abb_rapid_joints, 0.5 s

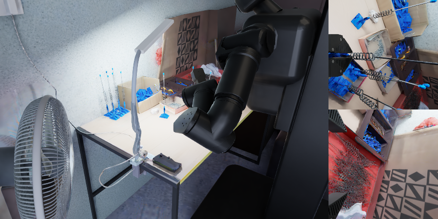R joints 26 -21 -51 -133 -9 52 63, 374 -457 150, 76 31 -58, 37 -93 -1, 108. L joints 16 61 -28 -155 59 39 39, 276 53 93, 61 -46 -65, -57 -82 4, 8. Camera -230 981 626, 51 -72 -47, -81 -59 1
T_ROB_R: MoveAbsJ [26.5,-21.1,-50.5,-132.7,-9.3,51.8,62.7], vmax, fine, tool0;
T_ROB_R: g_MoveTo 107.8;
T_ROB_L: MoveAbsJ [15.7,61.1,-28.5,-154.6,59.2,38.8,38.5], vmax, fine, tool0;
T_ROB_L: g_MoveTo 7.8;

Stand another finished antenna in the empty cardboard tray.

T_ROB_L: MoveAbsJ [10.4,50.0,-36.2,-150.6,55.0,44.0,42.2], vmax, fine, tool0;
T_ROB_L: g_MoveTo 0.0;
